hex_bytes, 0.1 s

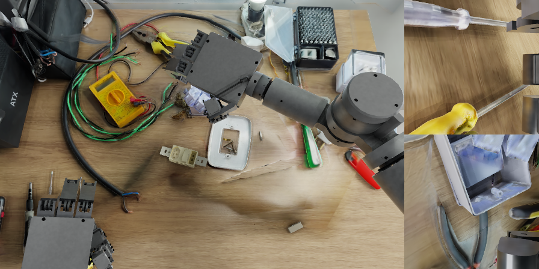R -4 534 289, -6 99 13, 49 14 -86, 70, tips -59 -53 144, -79 -132 144, -55 -152 142, -5 -90 65. L -249 597 39, -13 97 21, -34 -24 91, 28, tips -57 89 122, -59 121 117, -36 146 125, -11 105 32. Camera 619, -2 94 33, 100 2 0

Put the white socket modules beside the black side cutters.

8008008008008008006C08008008008008008008008008008008008007D57FA7DB81D8087E7C68800800800800800800800800800800800800
